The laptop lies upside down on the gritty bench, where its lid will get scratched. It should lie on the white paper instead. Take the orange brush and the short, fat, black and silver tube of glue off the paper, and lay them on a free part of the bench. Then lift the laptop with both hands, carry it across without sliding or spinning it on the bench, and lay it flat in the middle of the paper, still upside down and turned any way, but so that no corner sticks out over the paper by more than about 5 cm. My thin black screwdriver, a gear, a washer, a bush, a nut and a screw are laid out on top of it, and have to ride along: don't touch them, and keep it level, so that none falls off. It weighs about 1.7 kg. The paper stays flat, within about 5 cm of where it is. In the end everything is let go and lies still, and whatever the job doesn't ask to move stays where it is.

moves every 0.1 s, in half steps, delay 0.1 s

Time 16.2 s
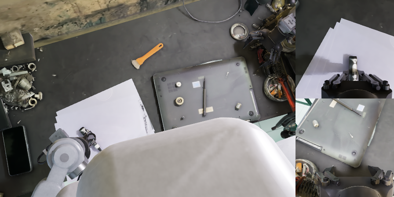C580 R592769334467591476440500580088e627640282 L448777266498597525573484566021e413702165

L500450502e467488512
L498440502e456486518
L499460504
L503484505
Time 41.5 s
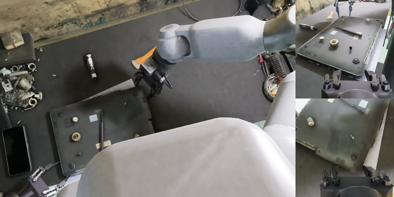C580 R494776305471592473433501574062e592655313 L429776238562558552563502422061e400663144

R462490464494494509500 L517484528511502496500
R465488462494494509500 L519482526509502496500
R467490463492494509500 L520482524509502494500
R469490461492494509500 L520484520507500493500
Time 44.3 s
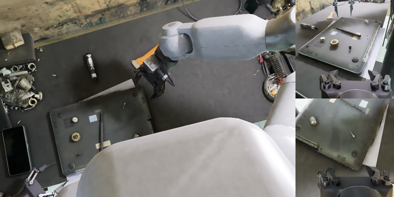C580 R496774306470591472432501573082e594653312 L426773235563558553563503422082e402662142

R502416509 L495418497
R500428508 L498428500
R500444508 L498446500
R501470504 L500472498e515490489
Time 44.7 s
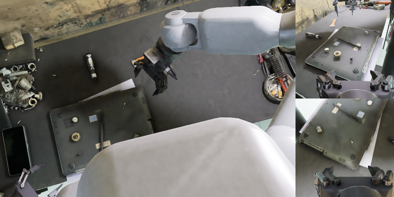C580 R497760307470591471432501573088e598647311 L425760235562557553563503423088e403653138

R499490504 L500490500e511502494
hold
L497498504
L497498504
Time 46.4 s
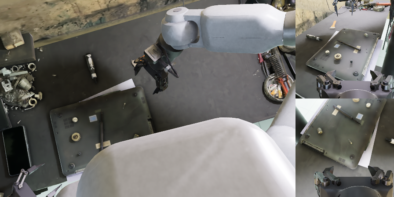C580 R497758308470591472432501573088e599645310 L425757235562557553563503423088e405651137

done
